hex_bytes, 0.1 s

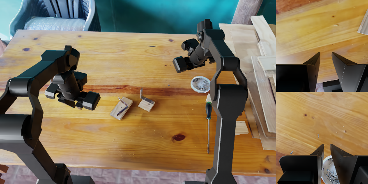R 231 683 645, -12 94 32, 94 0 35, 14. L -228 659 421, 0 100 0, 95 0 -30, 25. Camera 739, 0 80 60, 100 0 0

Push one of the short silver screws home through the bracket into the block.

84B78A8A4800800800D65800800800800800800B37
